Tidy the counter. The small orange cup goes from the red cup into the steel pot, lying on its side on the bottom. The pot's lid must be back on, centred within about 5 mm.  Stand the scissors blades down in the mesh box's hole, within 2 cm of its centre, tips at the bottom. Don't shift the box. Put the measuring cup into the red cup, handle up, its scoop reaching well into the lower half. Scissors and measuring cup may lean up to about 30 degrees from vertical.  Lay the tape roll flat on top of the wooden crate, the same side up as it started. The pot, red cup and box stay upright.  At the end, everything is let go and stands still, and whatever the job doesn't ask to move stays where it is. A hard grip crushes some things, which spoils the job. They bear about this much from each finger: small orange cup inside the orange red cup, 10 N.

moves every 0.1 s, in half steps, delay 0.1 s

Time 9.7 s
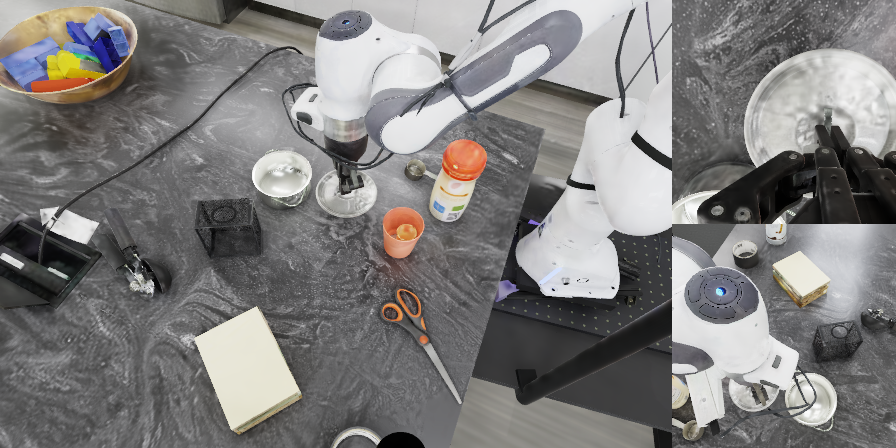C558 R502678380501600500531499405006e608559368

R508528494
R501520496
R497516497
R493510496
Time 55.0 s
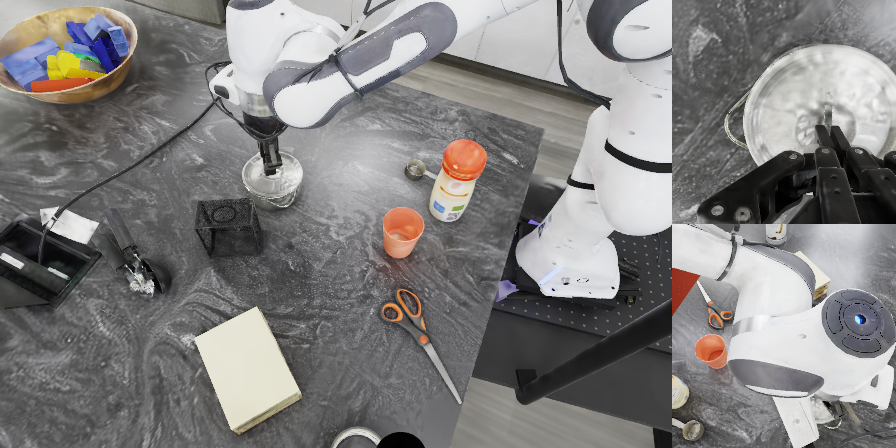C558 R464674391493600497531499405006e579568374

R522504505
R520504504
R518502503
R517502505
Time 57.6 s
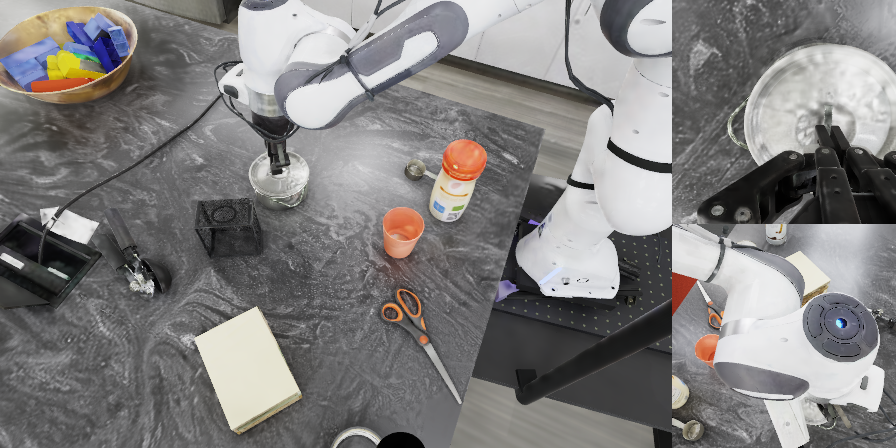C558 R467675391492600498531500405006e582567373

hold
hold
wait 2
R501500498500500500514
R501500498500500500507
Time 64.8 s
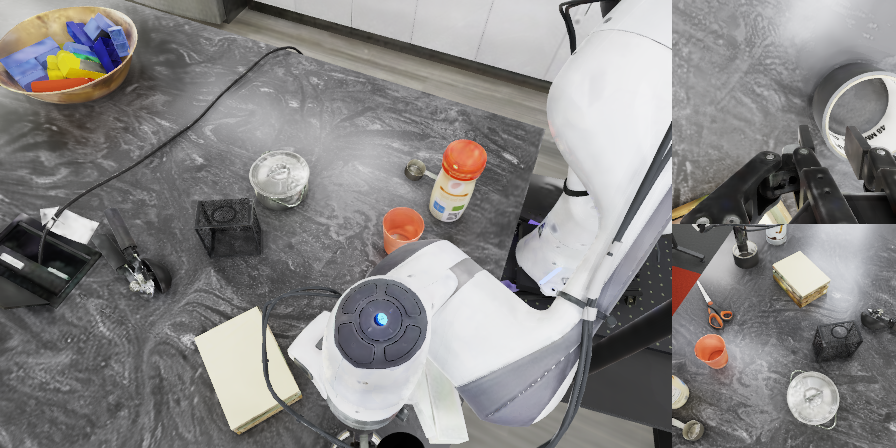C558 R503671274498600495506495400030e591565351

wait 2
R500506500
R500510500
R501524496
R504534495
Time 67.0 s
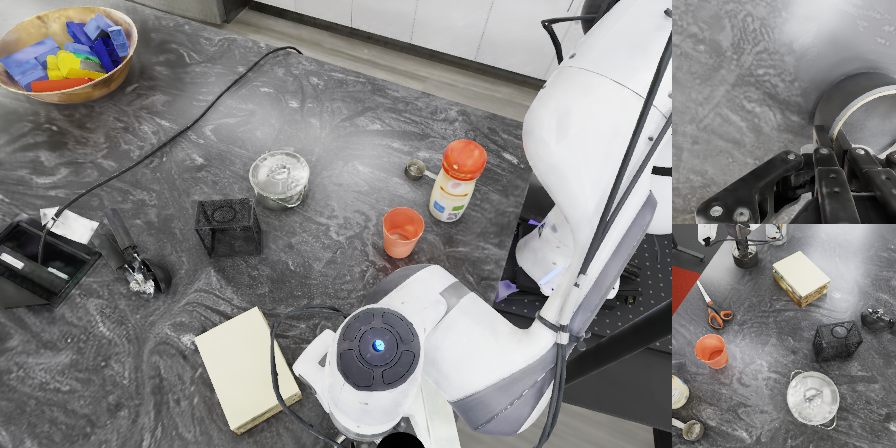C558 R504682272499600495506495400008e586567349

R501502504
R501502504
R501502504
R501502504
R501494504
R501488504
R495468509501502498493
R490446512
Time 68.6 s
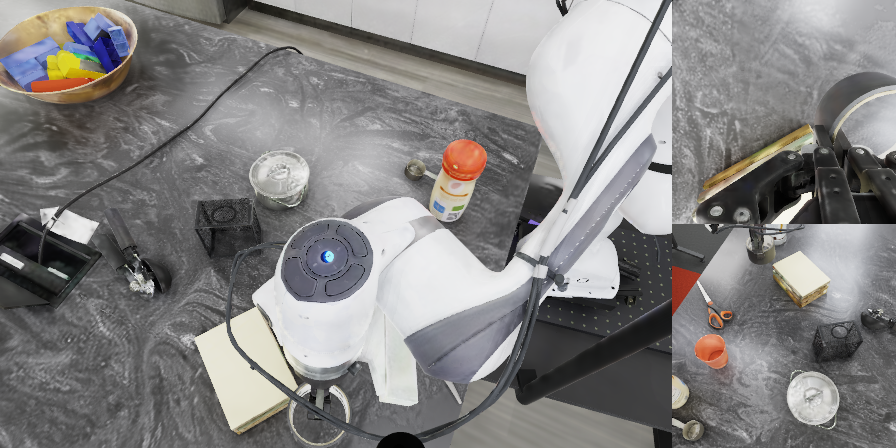C558 R490665286496600497494497400007e589565353

R431464533498508493493
R440470525498506493493
R432476529499504491493
R429478532500506492493
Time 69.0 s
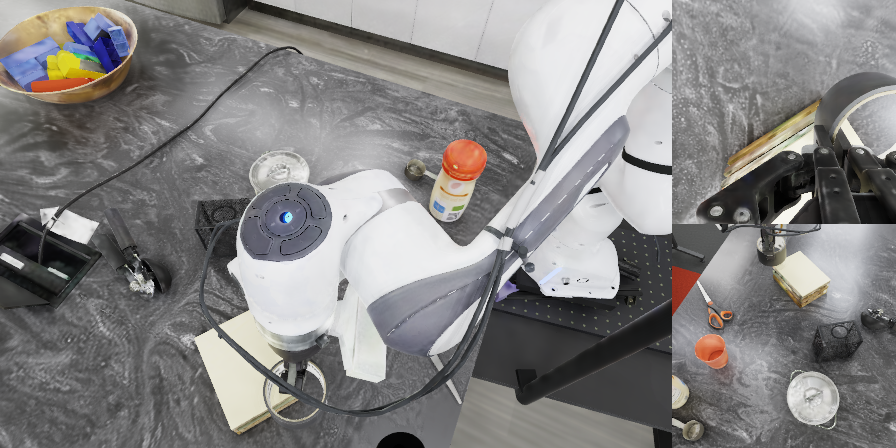C558 R482661293496600497488497401007e586566354

R419478538502506492493
R432482529502504494493
R430490529502504494493
R435498528504504495493
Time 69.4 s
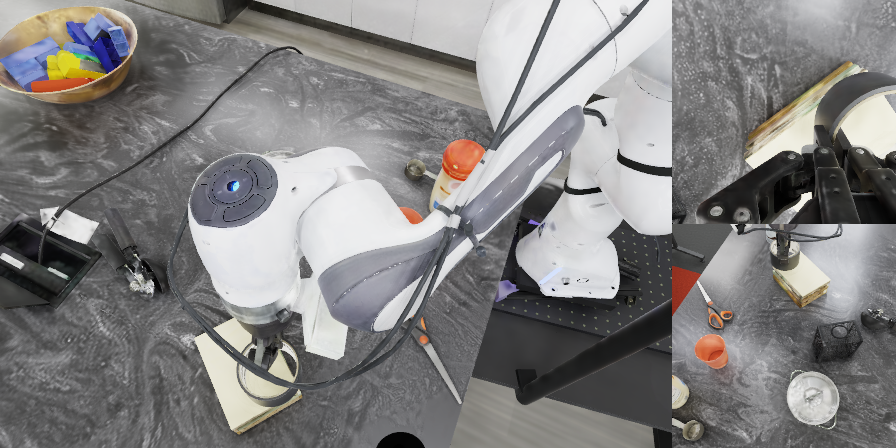C558 R473660300498600498483498402007e581569354

R437500528504504495493
R451498516
R459506510
R469510505
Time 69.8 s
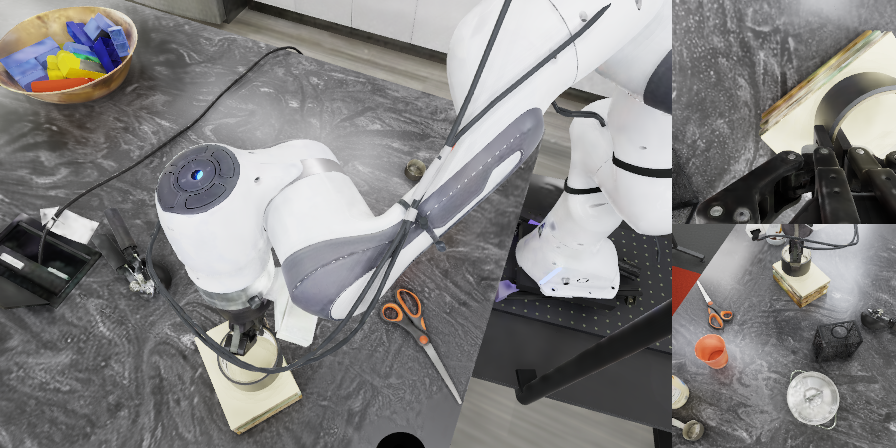C558 R467661304498600500480499402007e576571354

R474512504
R476510503501500496493
R477508499
R480506496
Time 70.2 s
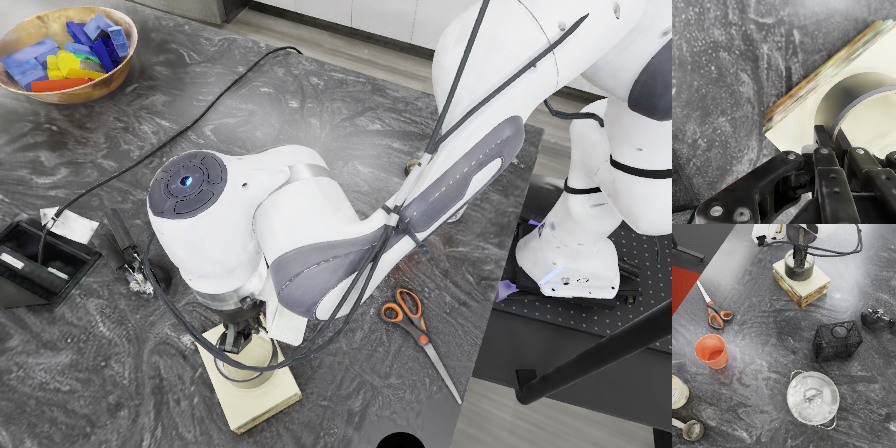C558 R465665306500600500479500402007e573573354

R483508495
R483508495
R481504494
R482504492
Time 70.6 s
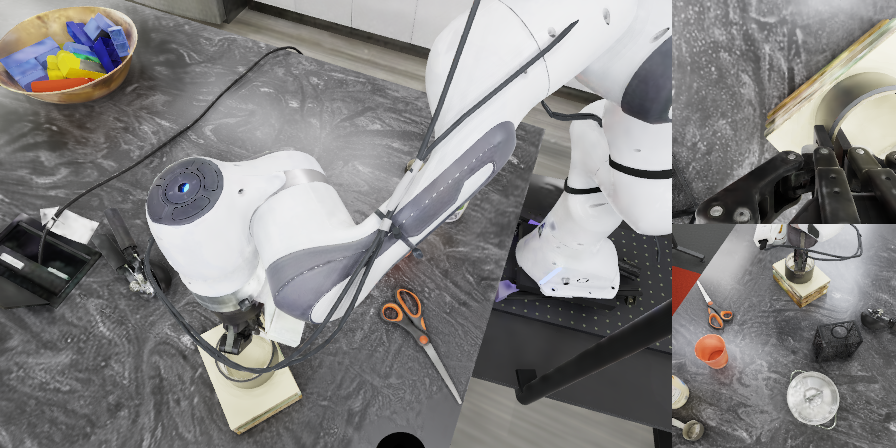C558 R464667307501600501479501402007e572574354

R482506492
R482506492
R482506492
R482506492499498502517
R482506492499498502517
R482504492497498501516
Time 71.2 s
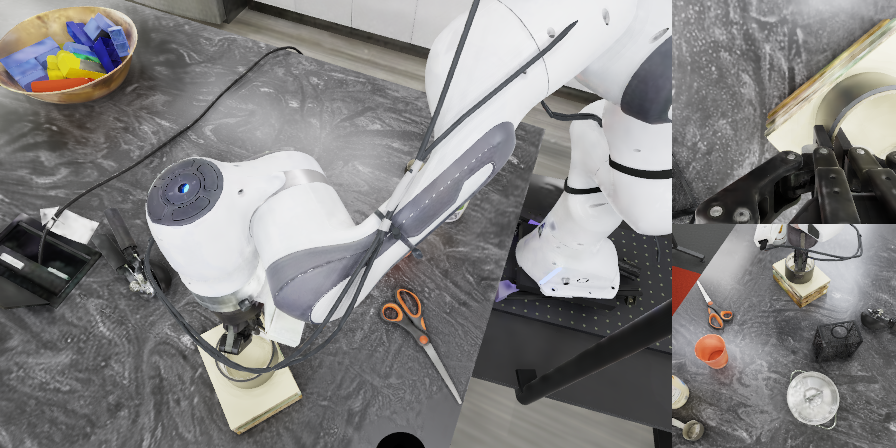C558 R464667307501600501479501402008e572574354

R486500491497498501508
R492494493
R497490497
R503492499
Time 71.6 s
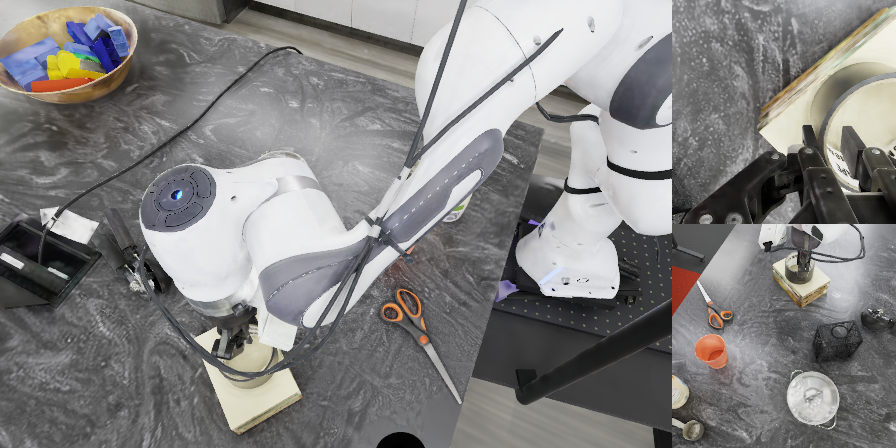C558 R462669306500600500479500402024e570576354

R504494501
R508498502
R507498504
R507498504
R507498504
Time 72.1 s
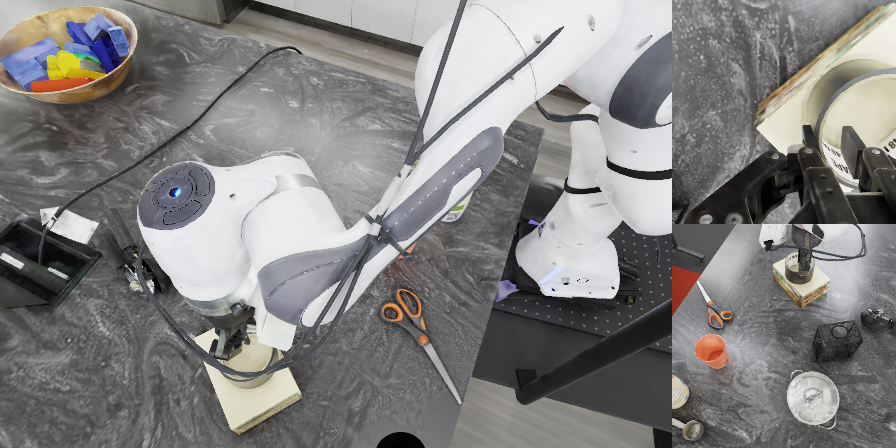C558 R461668305499600500480500402024e570576354

R508498502
R508498502
R508498502
R508498502
R508500502
R508500502
R506500502
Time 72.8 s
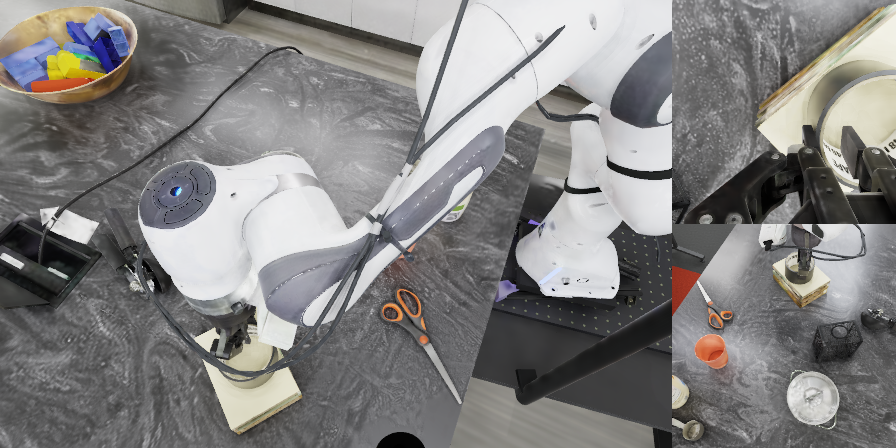C558 R462668305499600500480500402024e570575354

hold
hold
hold
hold
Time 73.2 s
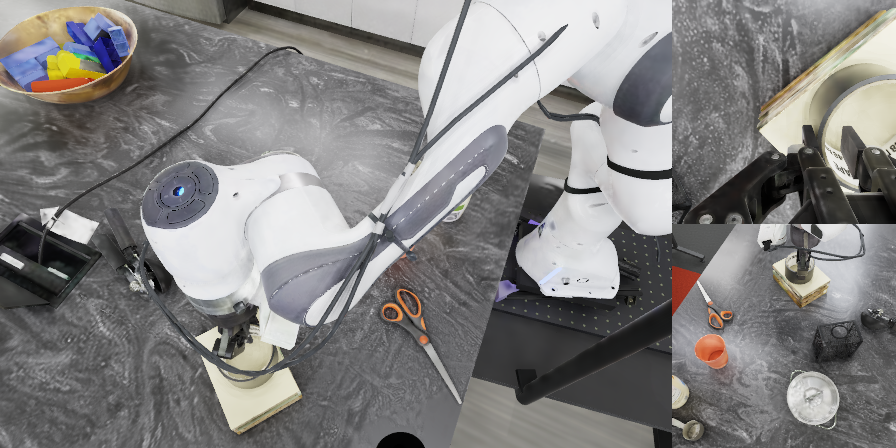C558 R462668306499600500480500402024e570575354

R500494500
R500488500
R500472500
R502458501501502498500
R516448501499508496500
R530446503498514493500
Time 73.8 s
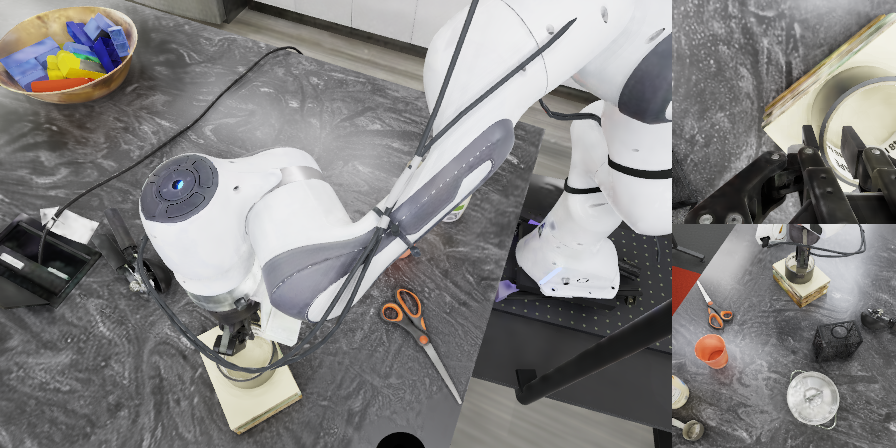C558 R464665306500600501480501402024e572574354

R555460505493526487523
R575474507492534485524
R571488507492532485521
R581498510492534485512
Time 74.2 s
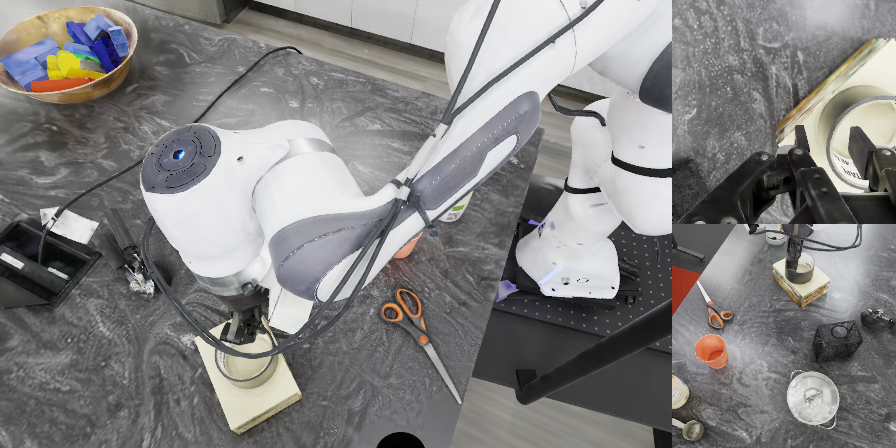C558 R471658308506600499471501404040e576571355

R589504511490536484500
R589506511490536484500
R594508515490538484500
R598508516490540484500
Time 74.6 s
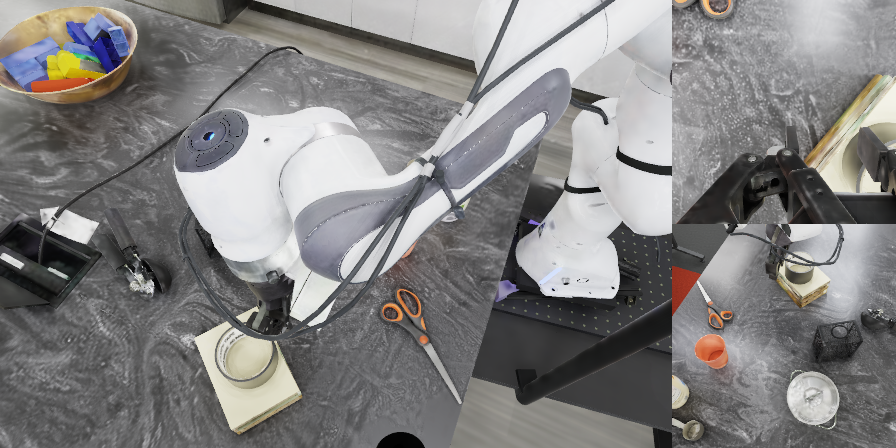C558 R483659309513599494457500410048e583567357

R592508514490540486500
R594510515488540486500
R592512514487542488500
R584512514487540490500
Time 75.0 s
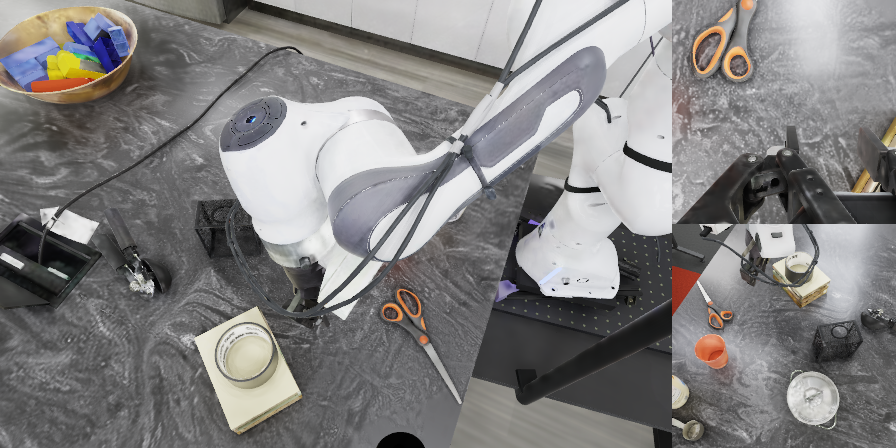C558 R497661311521597487443501418048e592563359

R582516513486542491500
R580520512485544493500
R574522511487542494500
R574530513485542495500
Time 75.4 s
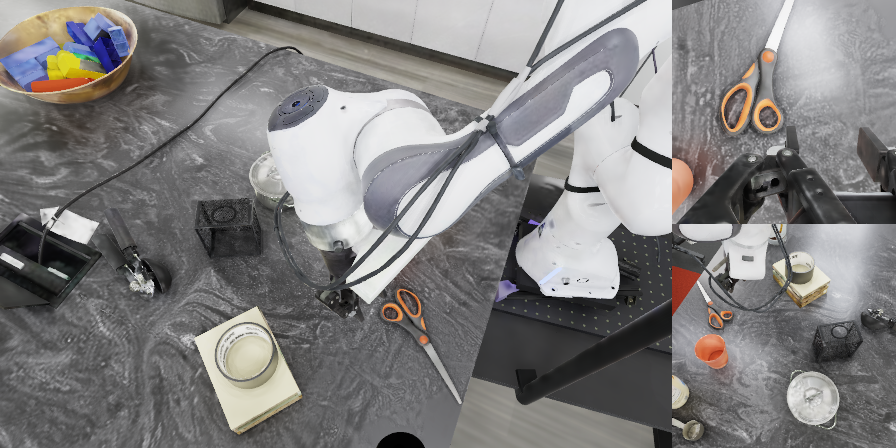C558 R511664314526594477430502429048e603560361

R568534511485542495500
R562534511487542496500
R539524508490532499500
R528520505491530501500
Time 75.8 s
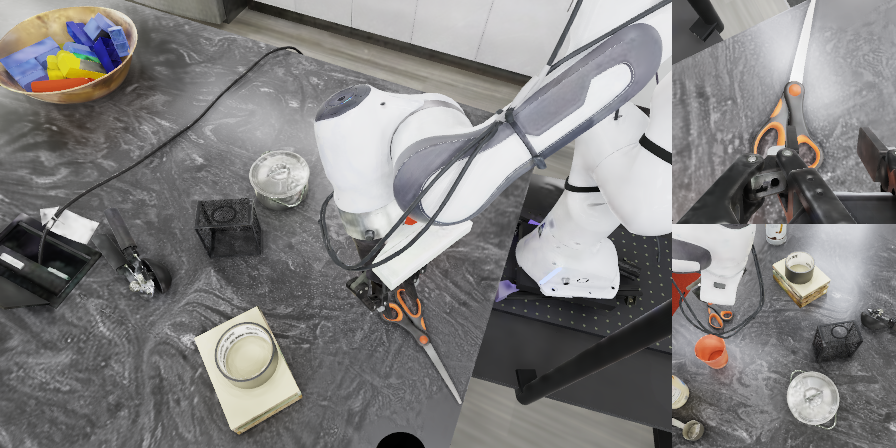C558 R523669316527590467419502441048e612559363

R518518502491528501500
R513518500493526502500
R508518502493524502500
R504514501495522503500
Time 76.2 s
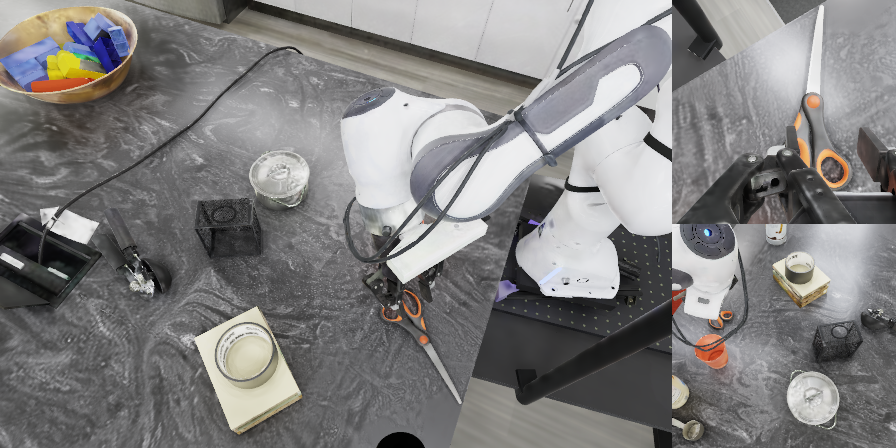C558 R528672316526589461415502448048e617559363

R498508499495518503500
R496506501495516503500
R492506500495516503500
R492508500495516503500
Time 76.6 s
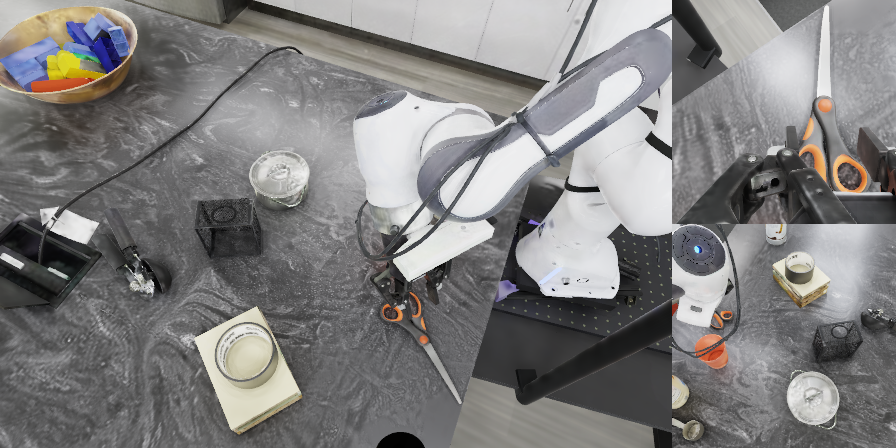C558 R531675317524587458412502453048e620559364

R492508500495516503500
R488504498497514503500
R484498499496512505500
R480494498498510506500
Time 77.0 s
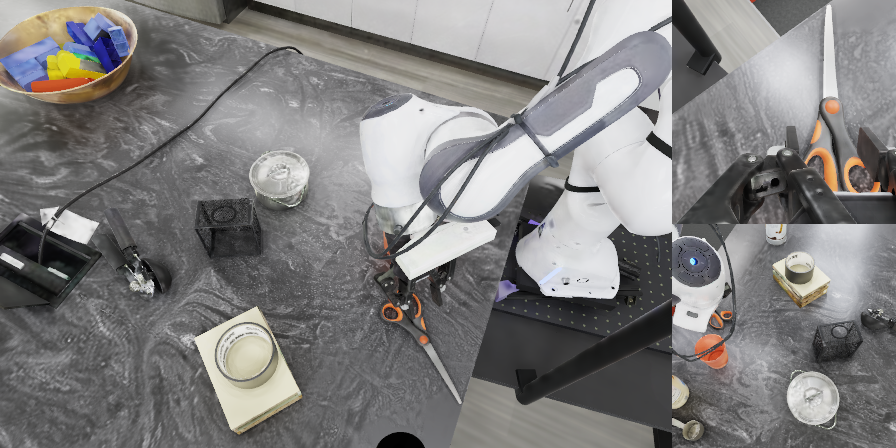C558 R533677317524587456410502456048e620559364

R480494498498508506500
R480494498498508506500
R480494498499508504500
R484496497499506504500
